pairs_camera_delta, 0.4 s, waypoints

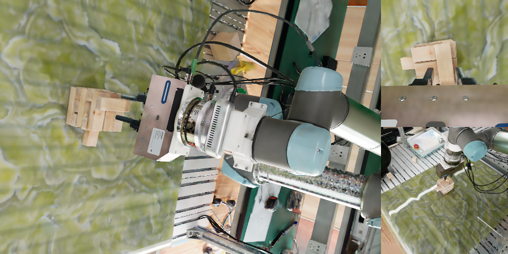R -126 -37 776, -86 -21 46, 24 -97 2, 31. Camera 665, 79 20 -58

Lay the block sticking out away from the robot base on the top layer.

position x=-2 y=+24 z=-4 rotation rx=-22.5 ry=-3.4 rz=+14.2 grip=-1
